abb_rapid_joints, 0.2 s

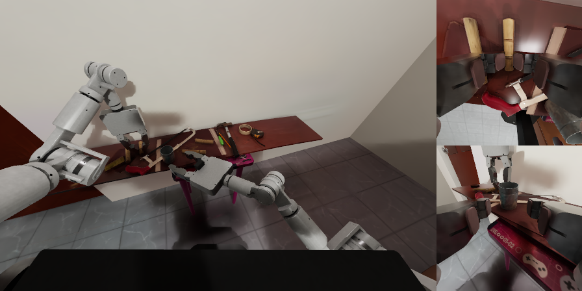R joints 122 -87 -128 -92 41 42 -17, 523 199 65, 56 79 -27, 81 -58 -2, 97. L joints -150 -80 119 -69 -31 116 -47, 650 465 18, 7 4 -100, 36 -93 -1, 19. Torso joints 97. Base. Camera 59 0 633, 71 0 -70, 0 -100 0
T_ROB_R: MoveAbsJ [122.1,-87.1,-128.2,-91.9,40.9,42.2,-16.9], vmax, fine, tool0;
T_ROB_R: g_MoveTo 96.8;
T_ROB_L: MoveAbsJ [-149.6,-79.6,119.2,-69.2,-31.2,116.2,-47.5], vmax, fine, tool0;
T_ROB_L: g_MoveTo 18.9;
Set_torso [96.9];
Set_base [0.0,0.0,0.0];

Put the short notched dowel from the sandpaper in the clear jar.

T_ROB_L: MoveAbsJ [-151.2,-79.9,119.2,-68.4,-31.7,117.1,-47.4], vmax, fine, tool0;
T_ROB_L: g_MoveTo 18.7;
